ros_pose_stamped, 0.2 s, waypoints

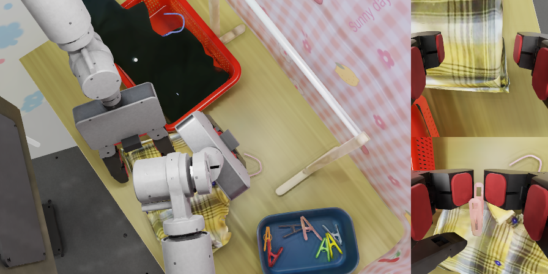R 452 43 120, 18 25 -95, 34 -92 -17, 3. L 250 51 55, 1 -35 -94, -100 0 -1, 106. Camera 353 -145 1187, 6 19 -98, 96 -29 0
right_pose: {position: {x: 0.4521, y: 0.0433, z: 0.1204}, orientation: {x: -0.974, y: -0.165, z: -0.112, w: 0.107}}
right_gripper: {position: 0.0026}
left_pose: {position: {x: 0.2501, y: 0.0506, z: 0.0554}, orientation: {x: 0.695, y: -0.696, z: 0.131, w: 0.122}}
left_gripper: {position: 0.1060}

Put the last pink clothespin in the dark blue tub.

right_pose: {position: {x: 0.4614, y: 0.0241, z: 0.1121}, orientation: {x: -0.979, y: -0.141, z: -0.121, w: 0.084}}
right_gripper: {position: 0.0000}
left_pose: {position: {x: 0.2438, y: 0.0523, z: 0.0551}, orientation: {x: 0.697, y: -0.693, z: 0.129, w: 0.126}}
